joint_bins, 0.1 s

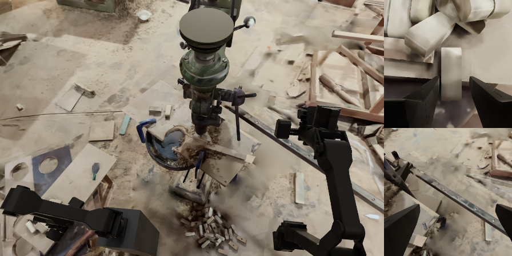R joints -1 70 72 -45 -1 -1, 350 -313 275, 74 0 -67, 1 -100 0, 86. L joints 86 146 38 38 6 15, 40 615 -206, 13 35 -93, 94 -34 1, 35. Camera -109 27 979, 51 3 -86, 8 -100 1

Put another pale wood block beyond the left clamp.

128 128 128 128 128 128 255 128 129 129 129 128 128 104
